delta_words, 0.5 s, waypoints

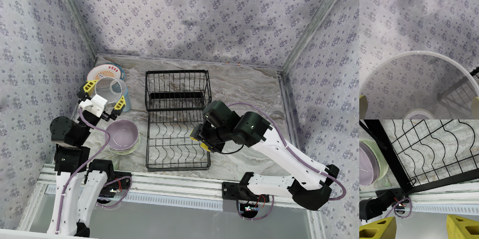R 79 694 303, -48 86 18, 76 51 -41, 40. L -225 550 417, 47 -19 86, 83 42 -36, 84. Camera 947, 1 87 49, 100 -1 0

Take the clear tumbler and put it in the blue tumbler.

R right 42 down 100 near 2 tipaway 29 ccw 10 tipright 28 close 1 L left 78 down 101 away 65 tipnear 40 ccw 13 tipright 9 close 15
